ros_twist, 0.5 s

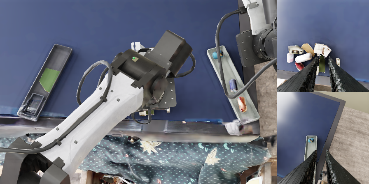R 527 -172 190, 57 18 -80, 29 -96 -1, 24. L 439 38 122, 37 1 -93, 7 -100 2, 29. Camera -15 21 940, 50 5 -87, 1 -100 -5

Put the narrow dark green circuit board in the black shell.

right_twist: {linear: {x: 0.000, y: 0.000, z: 0.000}, angular: {x: 0.00, y: 0.00, z: 0.00}}
right_gripper: {position: 0.024}
left_twist: {linear: {x: 0.000, y: -0.001, z: 0.010}, angular: {x: -0.01, y: -0.02, z: 0.00}}
left_gripper: {position: 0.020}
